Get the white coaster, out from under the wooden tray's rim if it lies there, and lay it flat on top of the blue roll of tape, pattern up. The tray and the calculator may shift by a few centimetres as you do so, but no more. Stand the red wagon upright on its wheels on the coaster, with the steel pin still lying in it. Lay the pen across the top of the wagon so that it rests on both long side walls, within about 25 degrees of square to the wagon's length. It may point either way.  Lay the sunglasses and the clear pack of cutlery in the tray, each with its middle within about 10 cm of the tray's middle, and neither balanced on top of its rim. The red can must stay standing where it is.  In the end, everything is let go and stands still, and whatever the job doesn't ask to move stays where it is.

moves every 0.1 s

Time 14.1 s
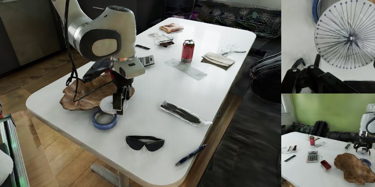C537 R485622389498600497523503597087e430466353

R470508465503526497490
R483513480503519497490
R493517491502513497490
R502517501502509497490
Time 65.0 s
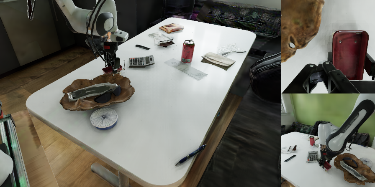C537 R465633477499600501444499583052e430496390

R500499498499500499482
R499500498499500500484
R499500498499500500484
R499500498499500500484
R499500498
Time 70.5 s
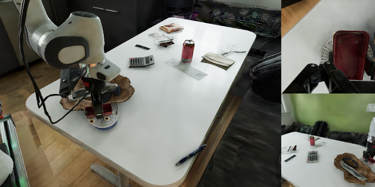C537 R465624387498600497472502596051e423462350

R513500509504499497490
R513500509504499497490
R513500508503500498490
R511500506502500498490
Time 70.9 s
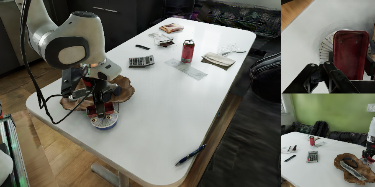C537 R466623389499600499472501596051e423462351

R508501504
R504501502
hold
hold
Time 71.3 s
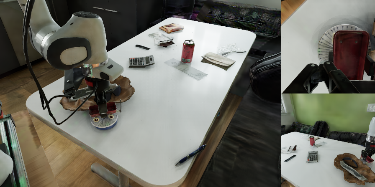C537 R468624389500600500472500596051e424463352

hold
hold
hold
R499499500500500500517
R499499500500500500517
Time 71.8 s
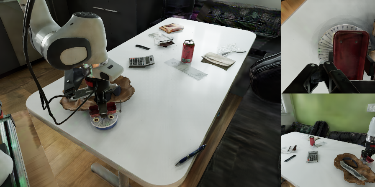C537 R468624389500600500472500596055e424463352

R499499500500500500517
R499499500500500500508
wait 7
R499488500
R499478500
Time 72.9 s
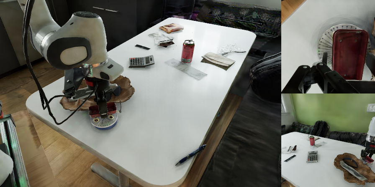C537 R468623390501600500472500596068e423462351

R501459498500499501500
R502443495500498501500
R514436487500497501477
R525434480500496500477
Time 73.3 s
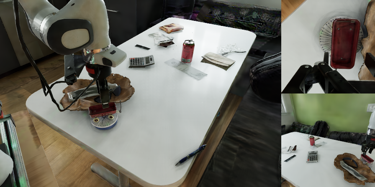C537 R471610390500600501469499595059e416458341

R543452469499495500481
R558471461499493500491
R568493457498491500500
R573508456497490501500
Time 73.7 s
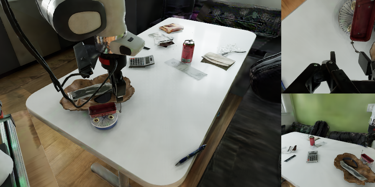C537 R487599380502600504464497593044e413456332

R575518458496490502500
R576524461496490502500
R577526463496490502500
R578527464496490503500
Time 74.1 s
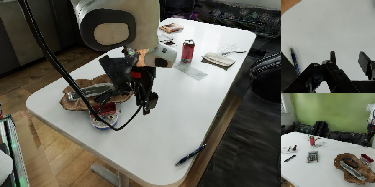C537 R508602368502600503455499589044e424460338

R579527464497491503500
R579527464497491503500
R576526465498492503500
R572526468498492503500
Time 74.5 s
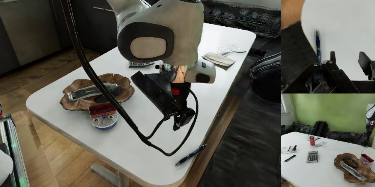C537 R529607357502600501448500585044e438466344

R558523476499494503500
R546520484499495503500
R529516493500497503500
R516512499
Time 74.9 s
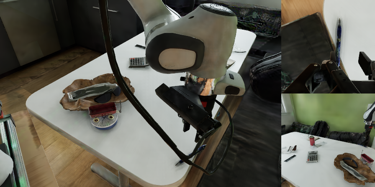C537 R542610351502600500444501583044e447473346

R508509502
R504507502
R502506501
R502506500
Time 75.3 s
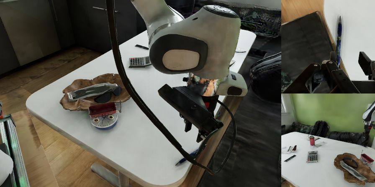C537 R543611351501600500444500583044e449474347

R502505499
R502504499
R501503500
hold
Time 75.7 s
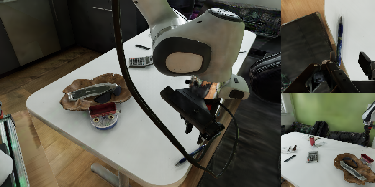C537 R543613351499600500444499583044e450475347

hold
hold
hold
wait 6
R500509500500500499483
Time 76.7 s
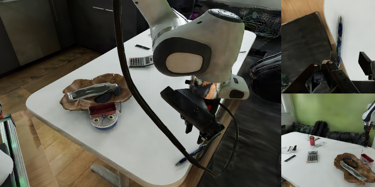C537 R543613351499600500444499583043e451476347

R501519500500500499483
R502533500500500499487
R504546500
R506548499
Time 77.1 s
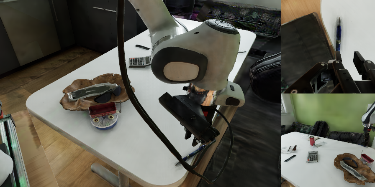C537 R542620352498600501444498583028e453478348

R508546499
R509537499
R510530499
R510523500
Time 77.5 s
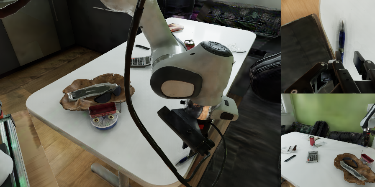C537 R542630352498600501444498583028e459484350

R509520500
R508519500
R508519500
R507516499
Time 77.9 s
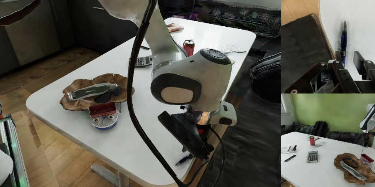C537 R542634352498600501444498583028e461487350

R507512499
R507509499
R507506500
R507504500
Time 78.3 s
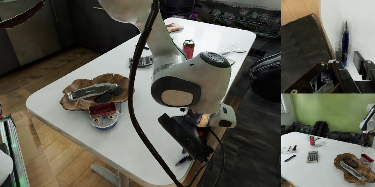C537 R543636352498600501444498583028e462488350

R506503500
R506504500500499498493
R504504500500499498493
R504504500500499499495
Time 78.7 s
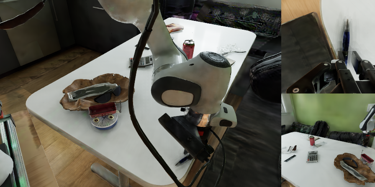C537 R543636352499600501444499583021e462488350

R504504500
R503503499
R502502500
hold
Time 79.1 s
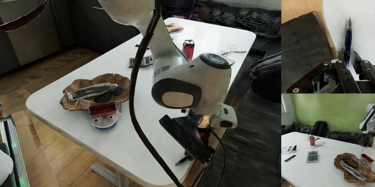C537 R544637351499600501443499582021e462489350

hold
hold
hold
R500499499500500500479
R499499499499500500479
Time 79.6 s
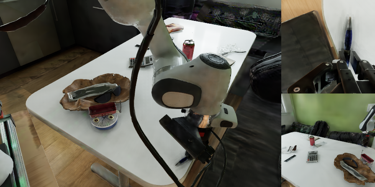C537 R544637352499600501443499582017e463489350

R499499499499500500483
R499499500499500500489
R499499500499500500490
R499499500499500500490
R499499500
R499499500
R499499500
R499499499
hold
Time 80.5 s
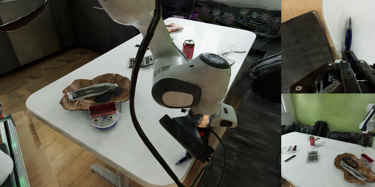C537 R544637352500600501443499582010e462489350

hold
hold
hold
hold
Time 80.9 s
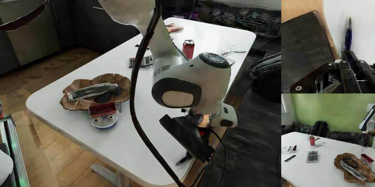C537 R544636352500600500443500582010e462489350

hold
hold
hold
R499501500500500500514
R499501500500500500507
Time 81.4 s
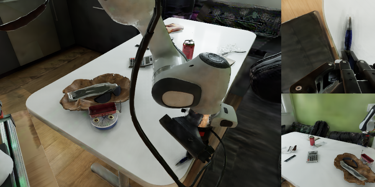C537 R544636352500600500443500582015e462489350

R499502500500500500507
R499502500
hold
hold
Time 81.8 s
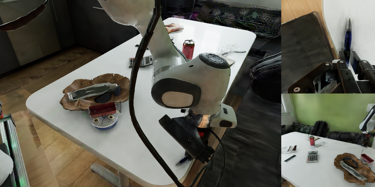C537 R544637351499600500443500582017e462489350

R501501501501500500483
R501501501501500500483
R501501501501500500486
R501501501501500500489
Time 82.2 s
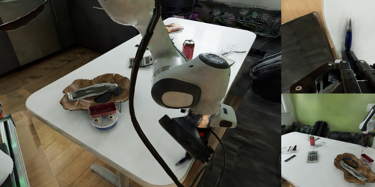C537 R544637351499600500443500582010e462489350

R501501501501500500489
R501501501501500500489
hold
hold
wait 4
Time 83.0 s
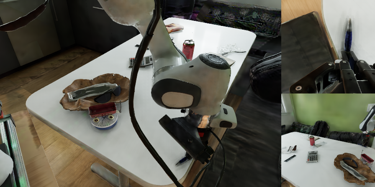C537 R544637351499600500444499583010e462489350

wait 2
R501491500
R501480500
R500460501500496500490
R497440501500492500490
R487425503499486501490
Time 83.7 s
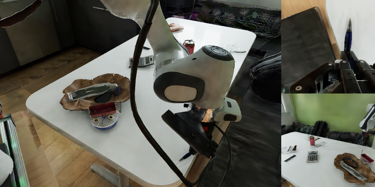C537 R547630353501600501440500580010e459485349

R476417504499481502490
R456421510499477502490
R441429515499474502490
R424448521498470502490
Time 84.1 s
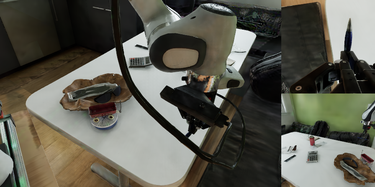C537 R541609357502600501424501565010e447472345

R413464525498468502490
R406479528499466503490
R406487529499465502490
R409490529500464500490
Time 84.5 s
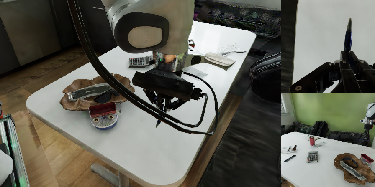C537 R518604368499600500407499536010e432463342

R411492528500464499490
R412492528500466499490
R414491527500467499490
R417493526500469499490
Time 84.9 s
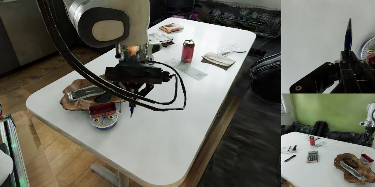C537 R494604379498600500400498503010e421459339

R420496525501471498490
R431502521501476498490
R441508516501481498490
R458514508500487499490
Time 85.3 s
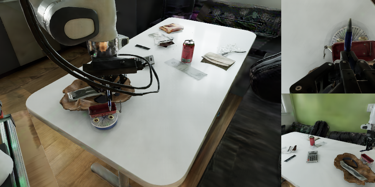C537 R474606387499600500402499479010e413457337

R472519503500491499490
R484519499500495499490
R492520498500497500490
R495519498
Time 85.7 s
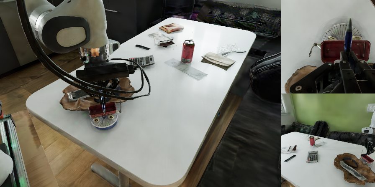C537 R469611388500600500403500474010e414457340

R497518499
R497516500
R497515500
R498511501
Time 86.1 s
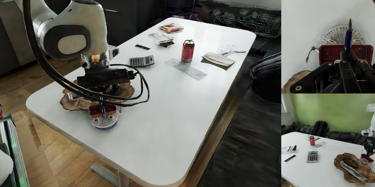C537 R469616387500600500404500473010e418459343

R498507501
R498503502
R499501502
R499500503
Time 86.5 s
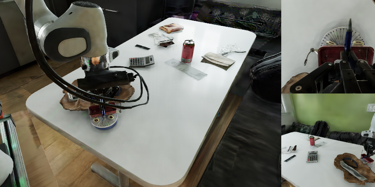C537 R469617387500600500404500473010e419459344

R499500503
R499500502
hold
hold
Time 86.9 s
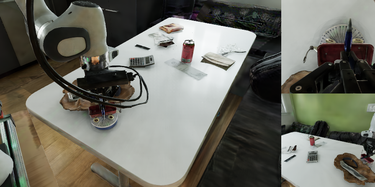C537 R468617388500600500404500473010e419459344

hold
hold
hold
hold
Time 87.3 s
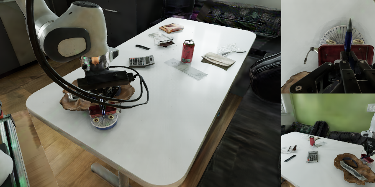C537 R469617388500600500404500473010e419459344

hold
R499500500500500500522
R500500500500500500522
R500500500500500500521
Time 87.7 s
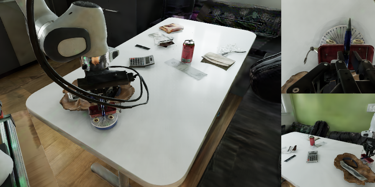C537 R469617388499600500404500473025e419459344

R500500500500500500511
hold
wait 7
R500490500
R500480500
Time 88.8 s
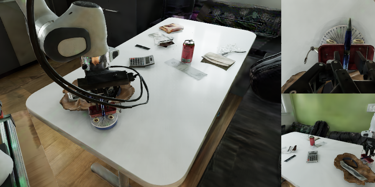C537 R469617388500600500404500473032e418459343

R499462500
R498446499
R498434497
R498428495
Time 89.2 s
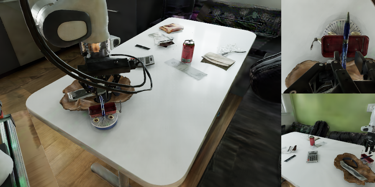C537 R469605390498600501404498473032e411457336

R497436492
R498447489
R498466488498501498500
R500482487497501498500
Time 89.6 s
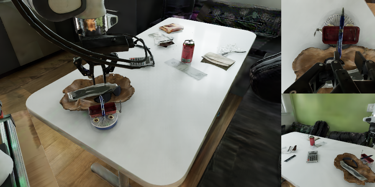C537 R469591391498600503404499472032e400455325

R501492487497501498500
R501497487496502499500
R501498487496502499500
R501498487496502499500
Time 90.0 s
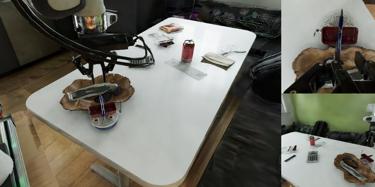C537 R468590390498600502404499472032e399455324

R501498490497502498500
R501497493
R500498496
R498499498
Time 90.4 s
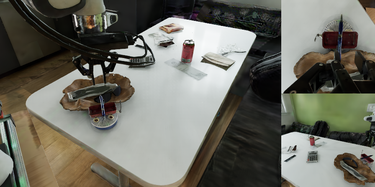C537 R469589388500600500404499473032e398455324

R498500499
hold
hold
hold
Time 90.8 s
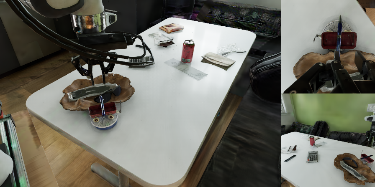C537 R469589387500600499404500474032e397455323

hold
hold
hold
hold
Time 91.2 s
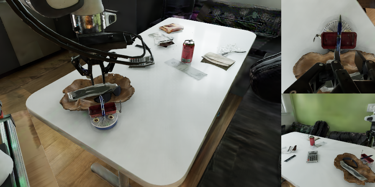C537 R468589388500600499404500473032e397455323

hold
hold
hold
hold
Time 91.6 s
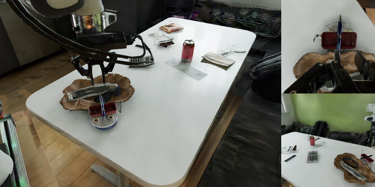C537 R469589388500600499404500473032e397455323

hold
hold
hold
hold
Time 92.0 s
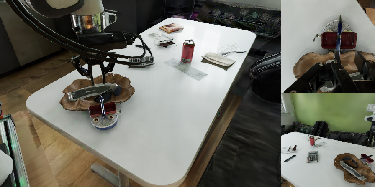C537 R469589388500600499404500473032e397455323

hold
hold
